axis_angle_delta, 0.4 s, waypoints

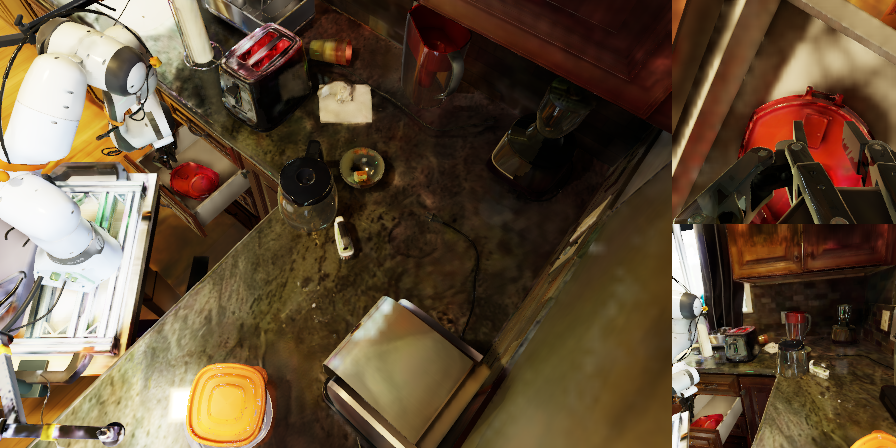R 73 444 96, -2 -11 -99, 25 96 -11, 33. Camera 635 -477 1446, 1 45 -90, 100 -2 0

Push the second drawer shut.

position: -7.4 -2.6 8.9; rotation: -0.32 0.17 0.93 35.9; gripper: 3.2
